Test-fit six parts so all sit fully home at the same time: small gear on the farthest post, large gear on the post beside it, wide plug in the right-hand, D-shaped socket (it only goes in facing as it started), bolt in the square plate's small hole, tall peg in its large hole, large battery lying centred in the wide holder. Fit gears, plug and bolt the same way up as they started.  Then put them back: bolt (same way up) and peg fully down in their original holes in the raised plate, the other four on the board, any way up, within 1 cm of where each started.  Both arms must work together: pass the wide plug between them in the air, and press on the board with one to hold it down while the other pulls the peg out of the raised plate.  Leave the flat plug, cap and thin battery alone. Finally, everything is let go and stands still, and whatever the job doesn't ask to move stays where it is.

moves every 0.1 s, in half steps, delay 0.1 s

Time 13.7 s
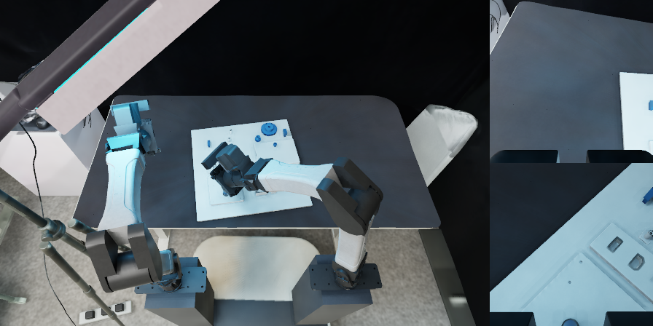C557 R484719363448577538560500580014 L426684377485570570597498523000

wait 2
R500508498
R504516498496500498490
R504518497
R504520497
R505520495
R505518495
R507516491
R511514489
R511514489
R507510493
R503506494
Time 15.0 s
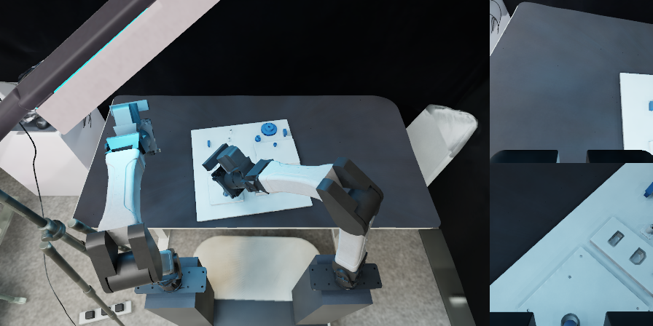C557 R485720362449578538560500580014 L426684377485570570597498523000

R503506494
R503508494
R503508494
R502512496
R502514496
R502514496
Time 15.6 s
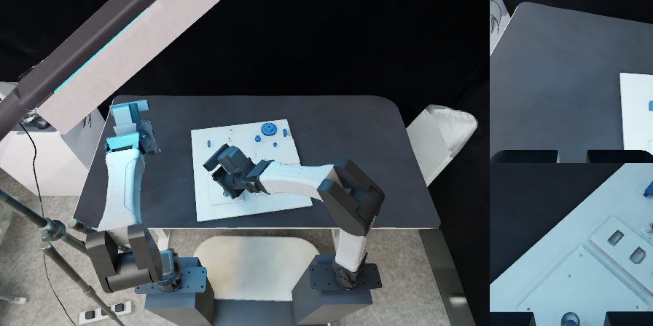C557 R485720362449577538560500580014 L426684377485570570597498523000

R500514498
R500514498
R500514498
R493510505
R487508508
R485508510497500496490
R480506514495500493490
R480508514493500493490
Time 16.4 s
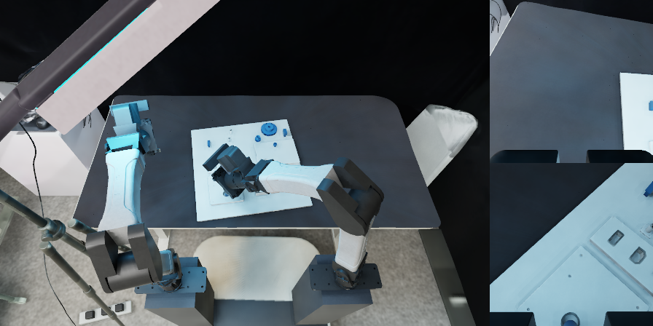C557 R485720362449578537560500580014 L426684377485570570597498523000

R480508514493500491490
R482510512493500491490
R482512512493500491490
R482514512491500491490
R482516512491500491490
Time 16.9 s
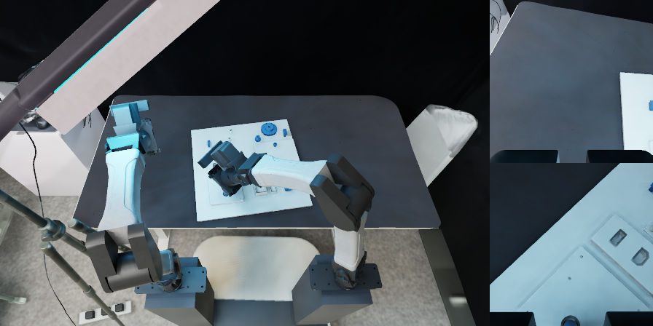C557 R484720363455583533560500580014 L426684377485570570597498523000

R489516507493500491490
R496516502493500491490
R500512500493502493490
R500514500495500493490
R498516500495500495490
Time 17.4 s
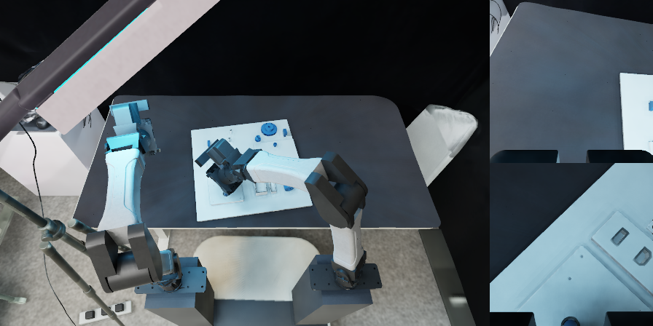C557 R484720363458586531560500580014 L426684377485570570597498523000

R498518500495500495490
R498518500495500495490
R498518500495500495490
R498518500495500495490
R498516500
R500510500
R500504500
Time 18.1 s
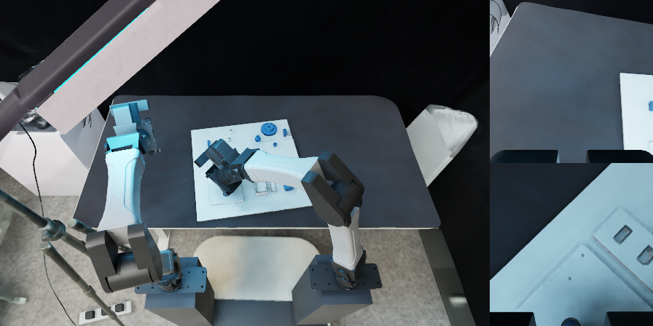C557 R483722363460587529559500580014 L426684377485570570597498523000

hold
hold
R500500500500500500521
R500498500500500500521
R496488502502500502520
R489474509505500505500
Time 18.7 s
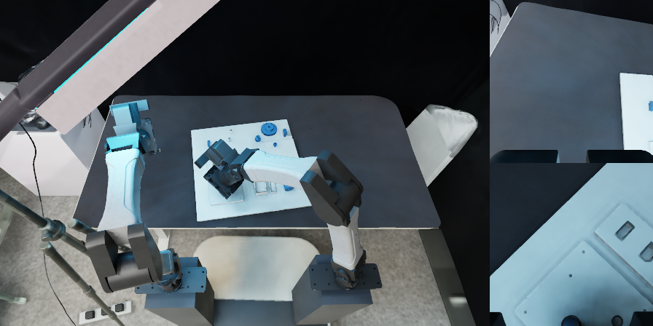C557 R484723363461588528559501581035 L426684377485570570597498523000

R484454512507500507500
R480434516509500511500
R478418517511500511500
R480406516511500511500
R486408512511500511500
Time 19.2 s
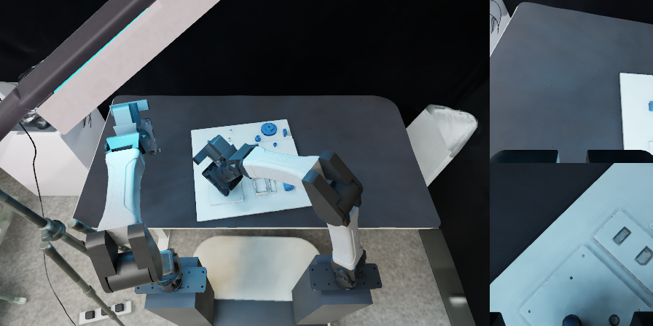C557 R483718363462588527559501581035 L426684377485570570597498523000

R491416509509500511500
R500434502507500507500
R502450500505500505500
R510452513507506507495
R515446528509510509495
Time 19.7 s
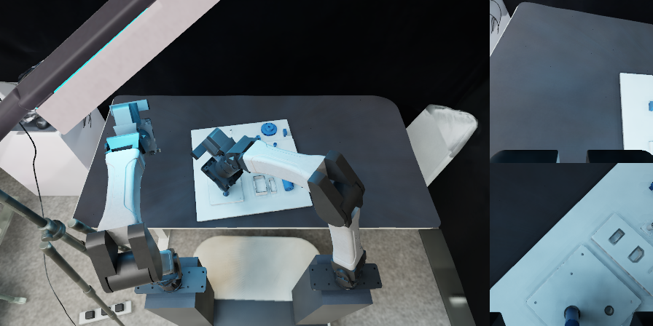C557 R484712363463589526559501581033 L426684377485570570597498523000

R532444550511516509500
R549446564511520509500
R556450571511522509500
R538454551511516509500
R537458547511514507500
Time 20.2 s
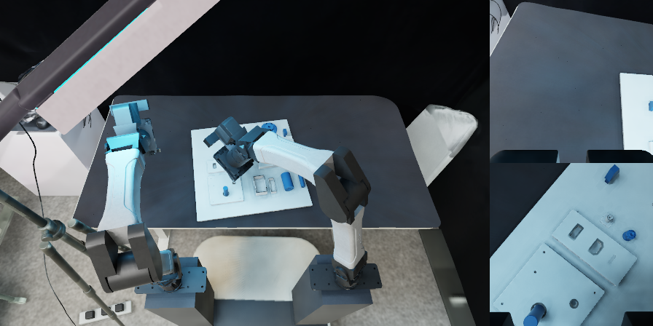C557 R493711372466589530568501573029 L426684377485570570597498523000

R542460551511516507500
R553460565511520507500
R542460553513516508500
R540458553513514508500
R541460557513516508500
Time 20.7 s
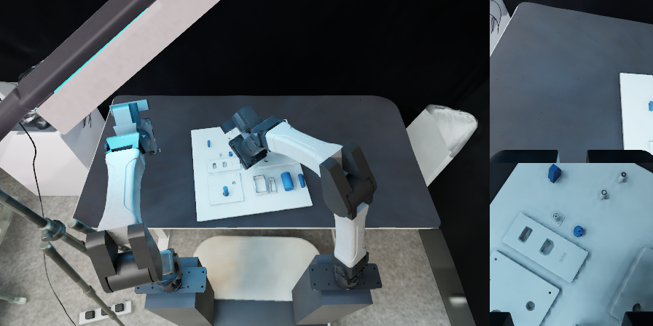C557 R503711381470589534577501564029 L426684377485570570597498523000

R548460568513518506500
R537460559513514506500
R537464559513514506500
R541476559512516503500
R552480571510520503500
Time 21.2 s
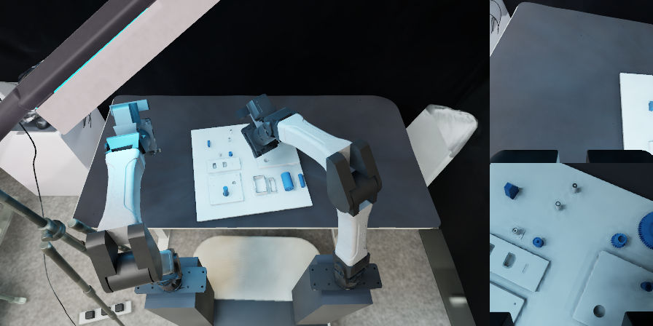C557 R512708391472588540583501555029 L426684377485570570597498523000

R539484557510516501500
R540488555508514501500
R543486560508516501500
R552486573510520501500
R546486556508516501500
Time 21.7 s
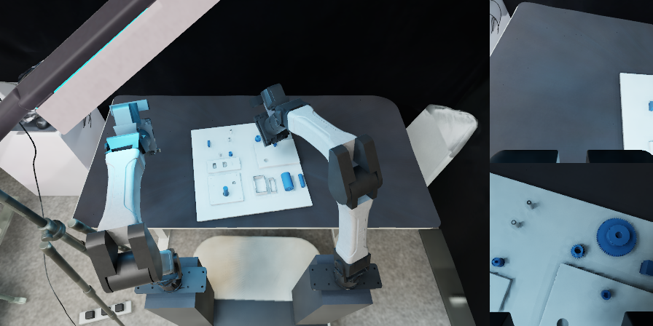C557 R521707402476586545589501545029 L426684377485570570597498523000

R544494552506516501500
R546498556506518501500
R555502563504520498500
R545500548504518498500
R535504541506516501500
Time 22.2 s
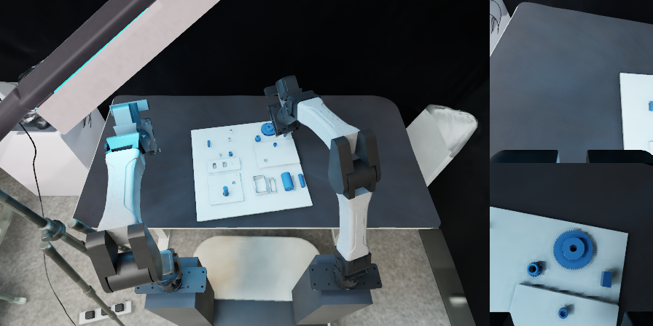C557 R531709412481586548594501535029 L426684377485570570597498523000

R528508536506516501500
R527512540508516501500
R530512538506516499500
R525504529506514499500
R515502524508512499500
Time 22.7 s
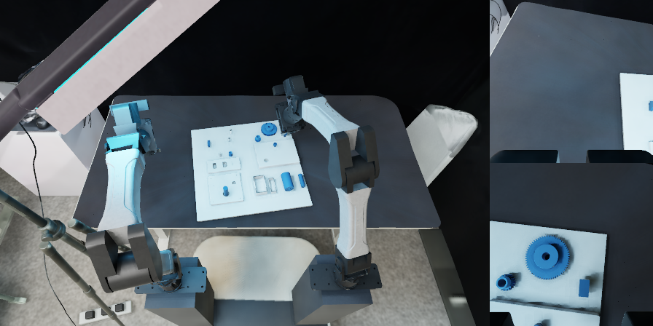C557 R536714417484586548596502528029 L426684377485570570597498523000

R510500521508510499500
R510506517506510499500
R513514512504510498500
R515518512504512498500
R515522506502512496500
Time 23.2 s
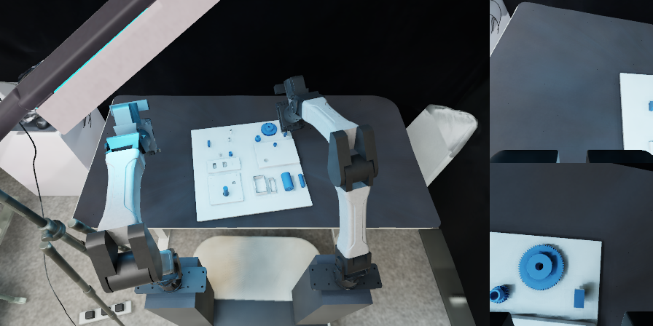C557 R537714420485584552597502525029 L426684377485570570597498523000

R516524500498510496500
R515522496498508496500
R512516497498508496500
R512512497498508496500
R512510499500506496500
